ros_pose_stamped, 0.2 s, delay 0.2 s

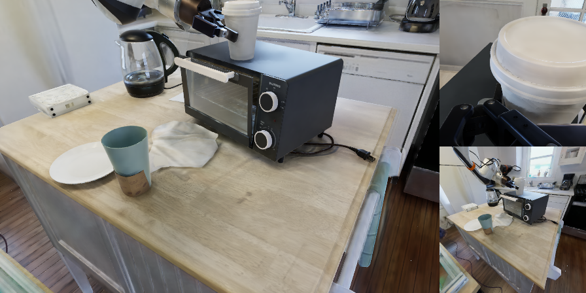R 651 -224 264, 6 -94 -35, -100 -6 0, 79. Camera 20 -559 406, 70 47 -54, 53 -85 -4
pose: {position: {x: 0.6507, y: -0.2241, z: 0.2636}, orientation: {x: 0.598, y: -0.563, z: 0.418, w: 0.390}}
gripper: {position: 0.0790}

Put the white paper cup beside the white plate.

pose: {position: {x: 0.6562, y: -0.2277, z: 0.2571}, orientation: {x: 0.603, y: -0.555, z: 0.421, w: 0.389}}
gripper: {position: 0.0782}
